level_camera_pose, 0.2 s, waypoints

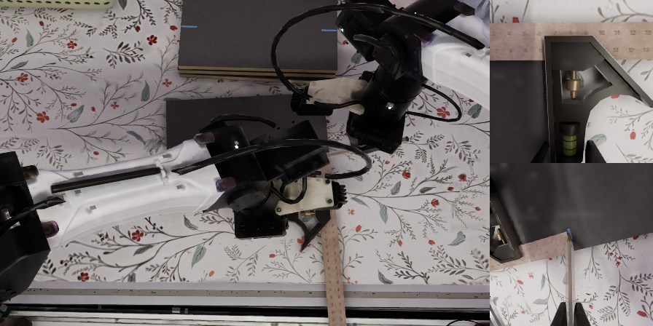R 149 807 279, -19 96 -23, 25 27 93, 7. L 27 848 194, 21 98 2, 4 1 -100, 26. Camera 875, -1 95 30, 100 1 0
R537702320481596477525527593007 L507712299521598502504501400026

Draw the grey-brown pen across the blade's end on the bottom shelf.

R541702320483595475526528592000 L507712299521598502504501400000
